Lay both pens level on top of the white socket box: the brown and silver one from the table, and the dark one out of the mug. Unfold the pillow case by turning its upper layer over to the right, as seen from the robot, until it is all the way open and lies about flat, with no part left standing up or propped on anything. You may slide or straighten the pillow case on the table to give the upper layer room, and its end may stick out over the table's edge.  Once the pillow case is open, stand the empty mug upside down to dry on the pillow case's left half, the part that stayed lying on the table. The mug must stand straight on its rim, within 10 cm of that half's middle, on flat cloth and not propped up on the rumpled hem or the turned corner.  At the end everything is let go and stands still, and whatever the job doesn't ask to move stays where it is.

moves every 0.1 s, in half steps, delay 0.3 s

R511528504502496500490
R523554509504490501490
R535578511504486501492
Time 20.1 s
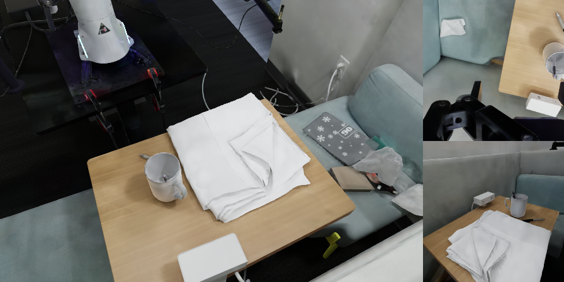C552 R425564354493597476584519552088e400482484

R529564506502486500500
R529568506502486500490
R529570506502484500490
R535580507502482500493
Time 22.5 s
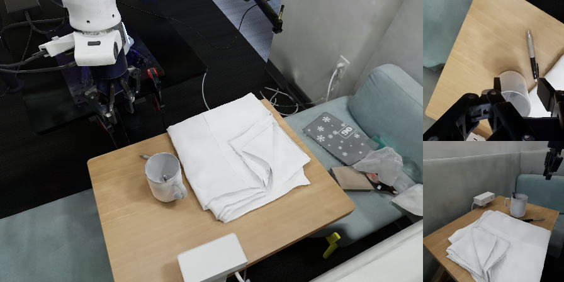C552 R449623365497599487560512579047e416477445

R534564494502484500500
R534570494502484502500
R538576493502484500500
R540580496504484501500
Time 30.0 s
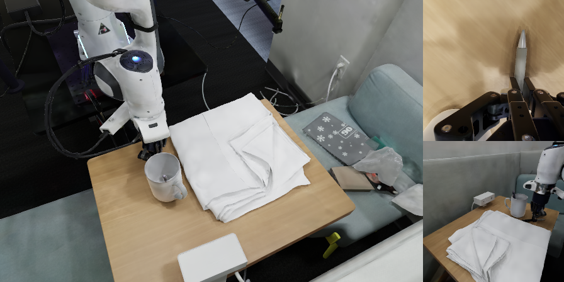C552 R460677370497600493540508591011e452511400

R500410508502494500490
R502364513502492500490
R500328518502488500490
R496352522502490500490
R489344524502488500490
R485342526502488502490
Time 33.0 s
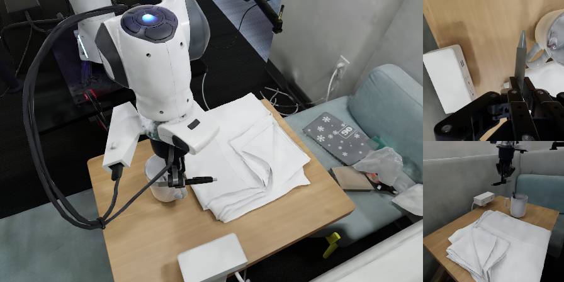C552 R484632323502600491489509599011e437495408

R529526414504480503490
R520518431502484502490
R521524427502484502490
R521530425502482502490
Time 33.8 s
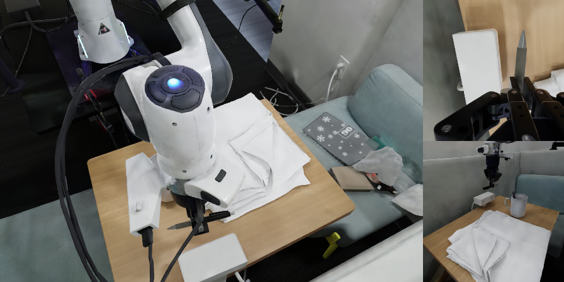C552 R494641305503600492475508597011e442511394

R517528426501486504490
R516524432502486502490
R509524445500488502490
R502522458500492502490
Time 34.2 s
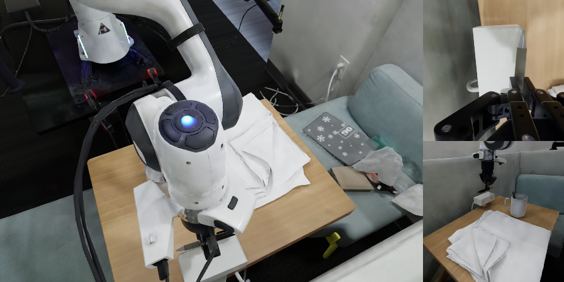C552 R498648297503600493470508595011e444521389

R496518469500494502490
R493512474499494504490
R492504476499494504490
R494496478499494504490
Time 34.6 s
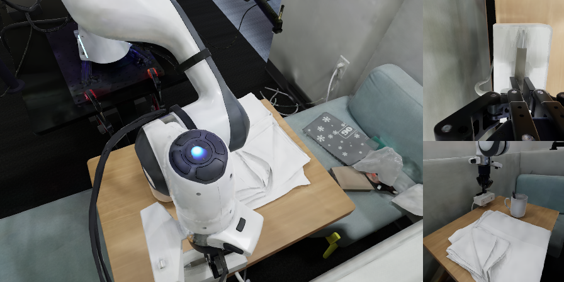C552 R500654292504600493467508594011e446531385

R493494482
R491498486
R490498488
R488502487
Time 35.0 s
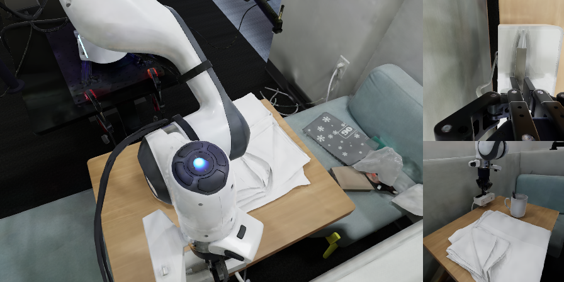C552 R501657290504600493466508594011e447534384

R488506489
R488506489
R488506489
R487506491
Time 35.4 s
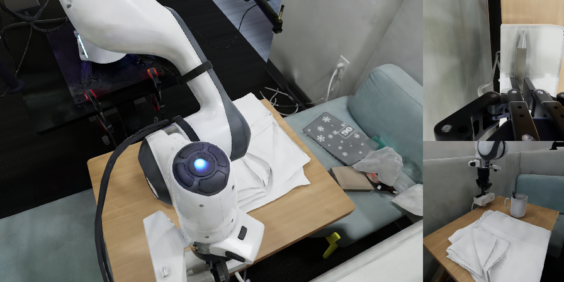C552 R501657290504600493466508594011e447535384

R487506491
R487506491
R487506491
R487506491
R487506491
R487506491502496502516
R487506491502496502516
R487506491502496502515
R487506495501496504508
R486506497503496505500
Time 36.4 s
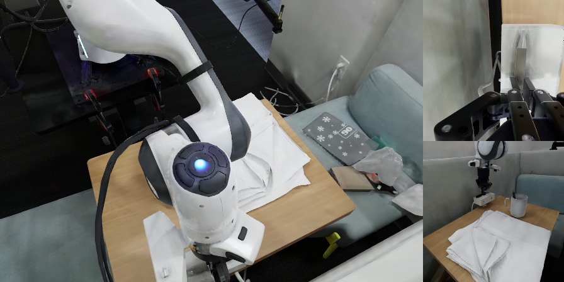C552 R501657290504600493466508594015e447535384

R486506497503496505500
R486506497503496505500
R486506497503496505500
R486506497501496504500
R486506497
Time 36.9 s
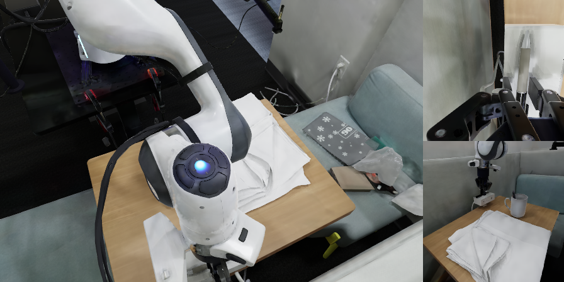C552 R501657289504600492466509594027e447536384

R486506497
R483464505502502502500
R477422512500508500500
R470410529499524494500
R460400545498536489500
R451406562499546485506
R444416575497550485506
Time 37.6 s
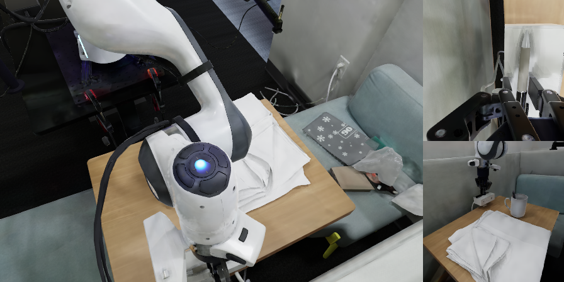C552 R501655289504600492468509594027e446534384

R441424582497552485508
R440428586497552485500
R440430586497552485505
R438430586497552485500
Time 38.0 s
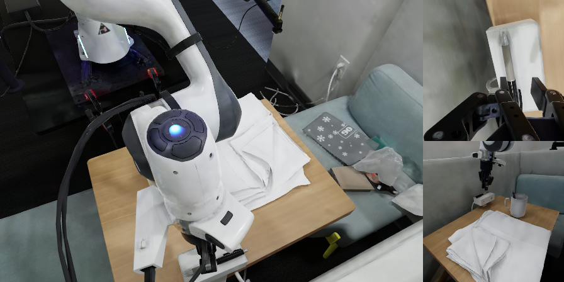C552 R499647293510599488490513599033e443522388

R439432584497554485500
R439436582495554485500
R439440582494554487500
R441444582494552487500
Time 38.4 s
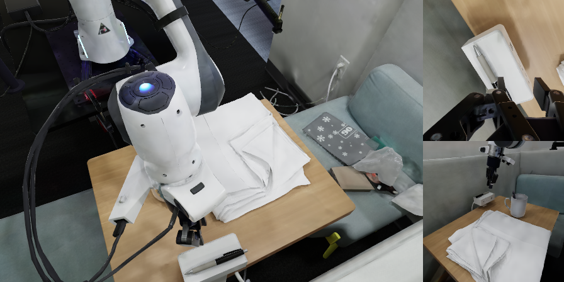C552 R494641302515597483517514597039e440510394

R445448581494552487505
R449450582495552485505
R452456580495552485500
R452460578495552485500
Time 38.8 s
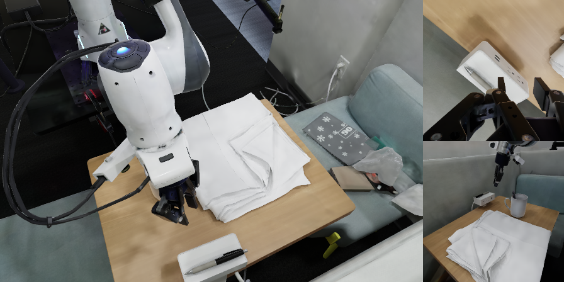C552 R488637311518596476544514589039e438501401

R452464578495552485500
R454466577495552485500
R456470577495550483500
R457472575495550483500
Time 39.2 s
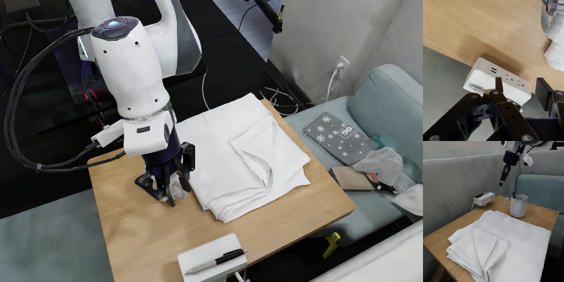C552 R483635319518593469567511573044e438496407

R466472557496536487500
R471472553496532489500
R474472548496530489500
R477474546496530489500
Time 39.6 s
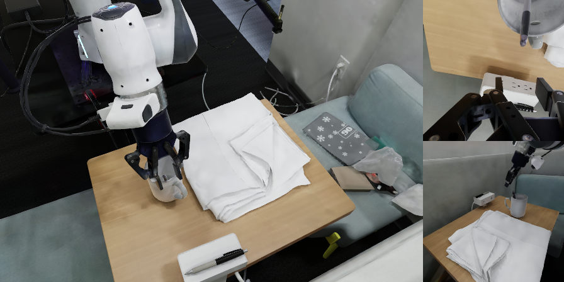C552 R478635328516591462585507553044e439493412

R480474537498522491500
R483474533498518491500
R486474530498516491500
R486474530498516491500
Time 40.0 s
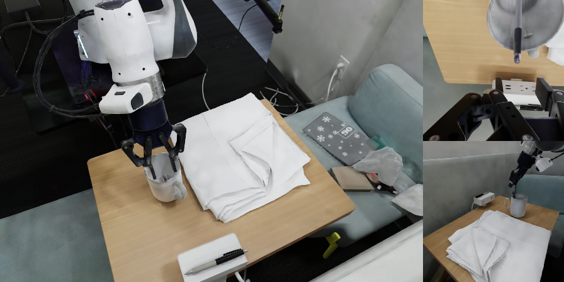C552 R474635333514590458592504539044e440492414

R490476531500516492500
R490476531500516492500
R492474531497514493500
R495474527497510493500
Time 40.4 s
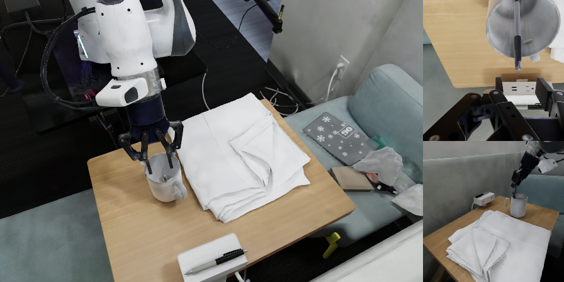C552 R472635336513589456595501530044e440491415

R498474522499506496500
R500476518
R502474513
R502474513
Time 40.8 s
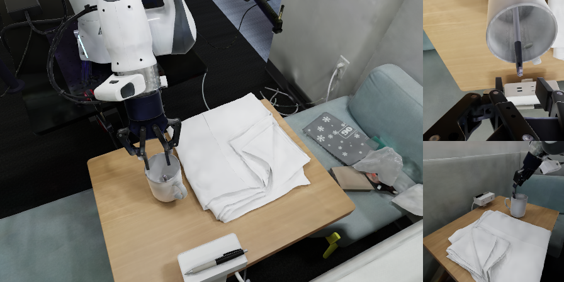C552 R471635338511588454597500523044e441491415

R500474510
R500478510
R500484510
R500492508
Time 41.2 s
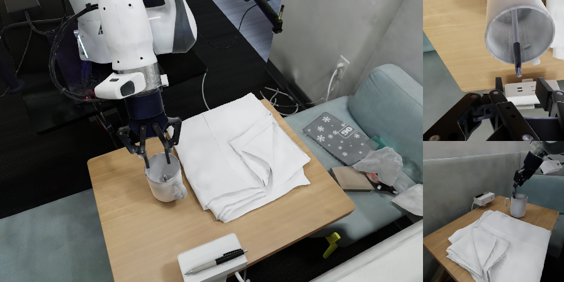C552 R471634339511588454598499522044e441491416

R501500506
R502504502
R502506500
R502506498
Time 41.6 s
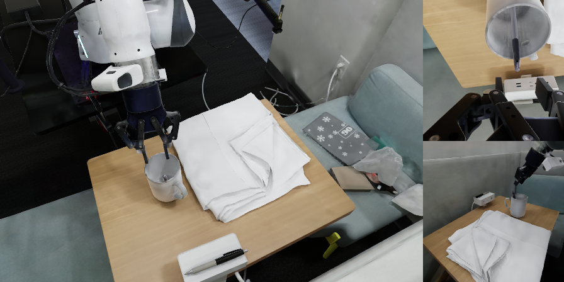C552 R471631340512587453597499522044e439489418

R501504496
R501504496
R501502494
R501502494
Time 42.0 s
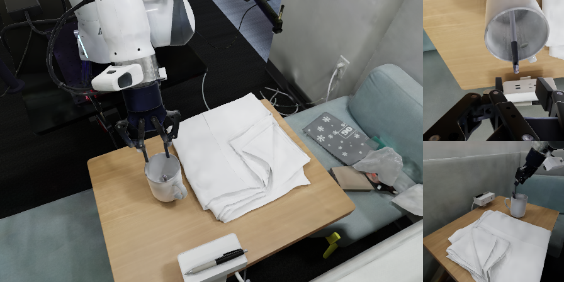C552 R471632341512588454597498522044e439489419

R501502494
R501502494
R501502494
R501502496
R501504496
R498504498
R498504498
R498504498
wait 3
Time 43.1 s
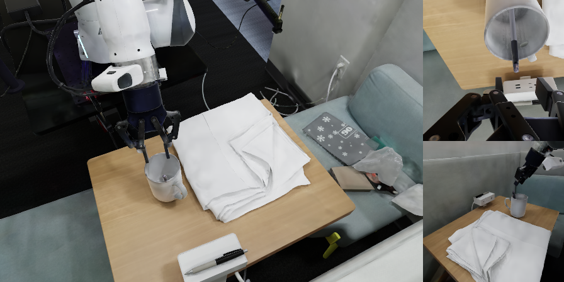C552 R471632340512588454598498522044e439489419

hold
hold
hold
R505520493500496500493
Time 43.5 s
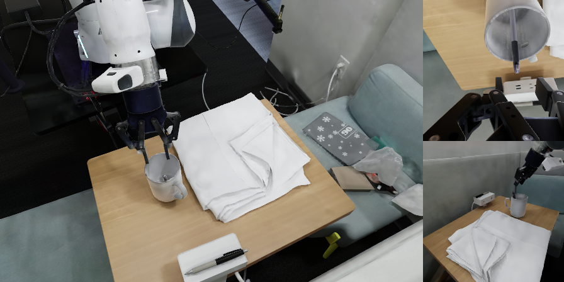C552 R471632340512588454598498522044e439489418

R511536488500494500493
R509544485500492500495
R510546482498494500495
R510542482496496499495
R511536484496496497495
R513528486
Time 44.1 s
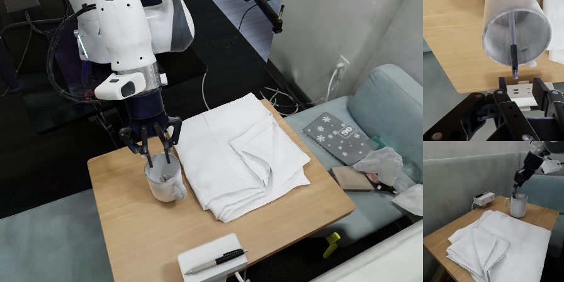C552 R472636340513589456597498525036e439491415

R509520487
R506516489
R508516489
R508516491
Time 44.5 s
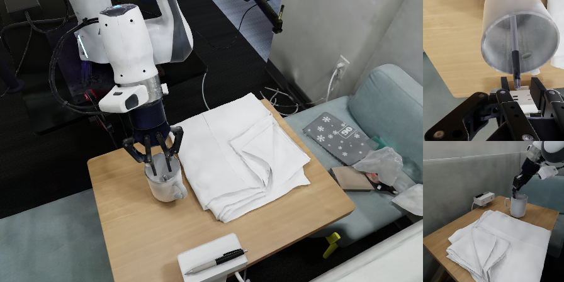C552 R472641338514589456596498527031e440495409

R508516491
R505510493
R505506495
R505502497
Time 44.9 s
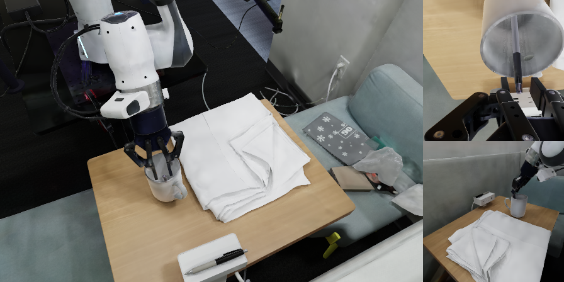C552 R473644337514589456596498527031e441498406

R505498497
R504498499
R504498499
hold
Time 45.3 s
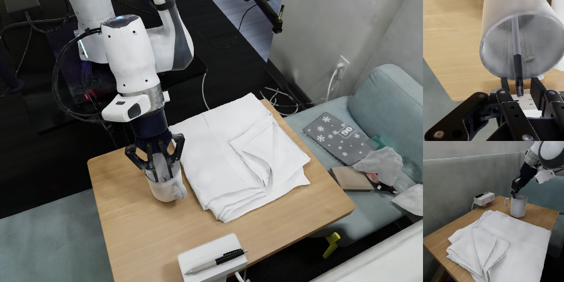C552 R473645336514589456596498527031e441499405

hold
hold
hold
hold
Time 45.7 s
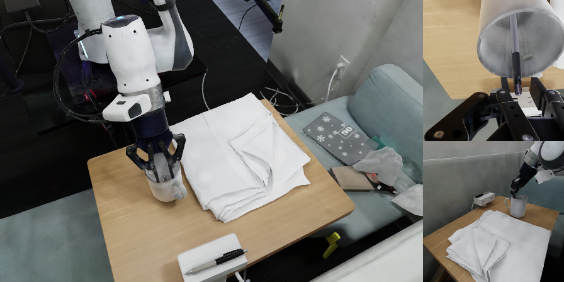C552 R474645336515588455596498527031e441499405

hold
R498498502500500502468
R498498502500500502468
R498498502500500502472
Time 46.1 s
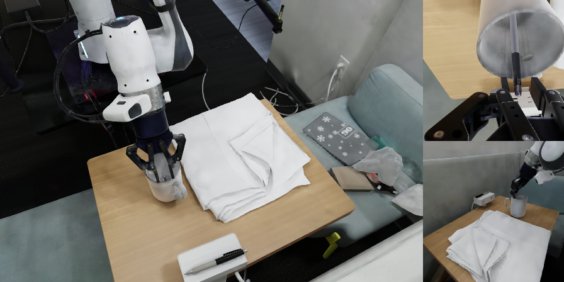C552 R474645336515588454596498527031e442500405

R498498502500500502481
R498498502500500502489
R498498502500500502489
R498498502500500500489
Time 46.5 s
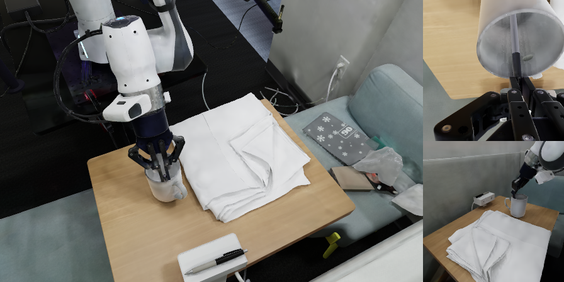C552 R474645336515588454596498527011e442500405

hold
hold
hold
hold
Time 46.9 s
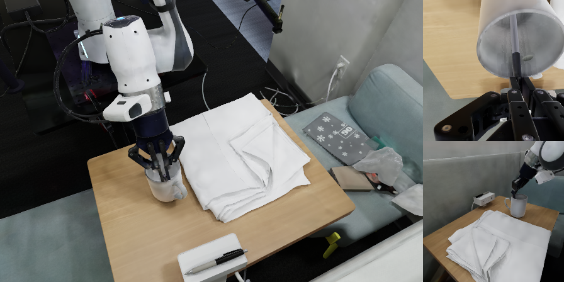C552 R474645336515588454596498527011e442499406

R498466498
R499432496
R498388500
R498356508
R499336516
R500350520505496497490
R509384528505494493490
R513426529507494493490
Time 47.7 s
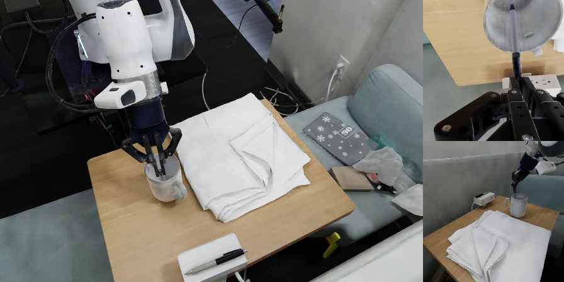C552 R472633333513587452597499525011e439492414

R508462524508496500490e499480559
R509486508515502497490e520492545
R516488493517506497490e531498539
R527480469524514491490e537502532
